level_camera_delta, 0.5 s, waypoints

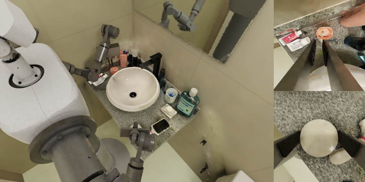R -7 939 378, 2 88 48, 100 0 -5, 85. L -211 827 889, -2 100 6, 94 0 34, 14. Camera 955, 0 80 60, 100 0 0

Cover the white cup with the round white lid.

R537439520500509499489 L498502500500500500499
